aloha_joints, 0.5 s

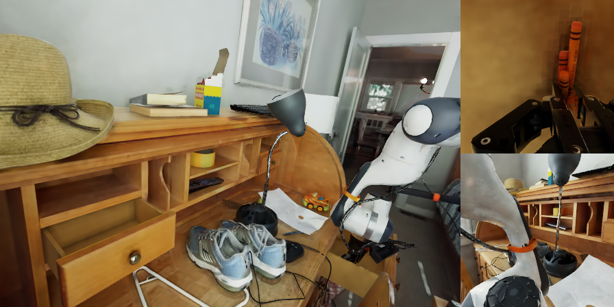R joints -51 59 -1 -110 38 174 -63, 302 -465 26, 8 -4 -100, 46 89 0, 15. Camera 354 465 669, 50 -82 -27, -83 -54 11
[-0.896, 1.031, -0.018, -1.928, 0.663, 3.032, -1.095, 0.17]

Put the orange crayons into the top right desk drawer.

[-0.886, 1.023, -0.028, -1.934, 0.661, 3.020, -1.087, 0.40]
